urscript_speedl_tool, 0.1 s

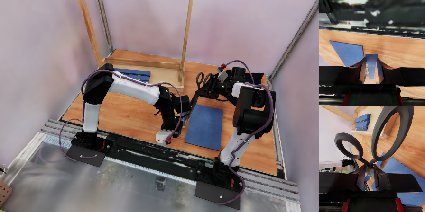R 203 675 651, -72 40 57, 61 76 23, 25. L 79 763 467, 22 94 -25, -92 29 26, 35. Camera 810, 0 77 64, 100 0 0

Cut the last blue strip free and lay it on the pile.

speedl(in_tool([0.000, 0.000, 0.000, 0.00, 0.00, 0.00]), a=5) # right
rq_move(255) # right
speedl(in_tool([0.000, 0.000, 0.000, 0.00, 0.00, 0.00]), a=5) # left
rq_move(198) # left
